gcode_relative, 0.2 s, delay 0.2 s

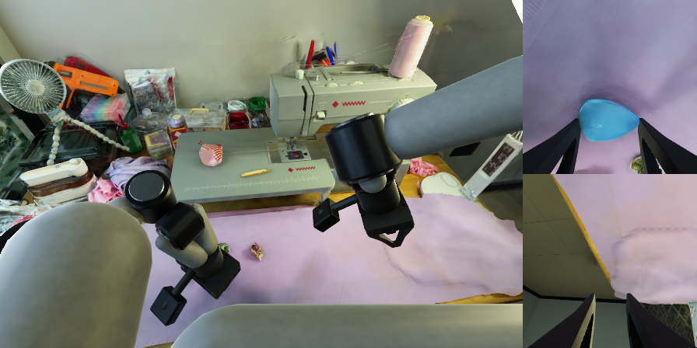R 299 -167 151, -17 -47 -86, 98 -11 -14, 25. L 277 150 23, 7 -4 -100, 60 80 1, 47. Base. Camera 65 60 545, 70 0 -72, 0 -100 0

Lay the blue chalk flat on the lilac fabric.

T1 G91 G1 X0.0 Y0.0 Z0.0 A0.0 B0.0 C0.0 S26.4
T2 G91 G1 X0.6 Y0.0 Z-1.1 A-0.2 B0.1 C-0.1 S57.7
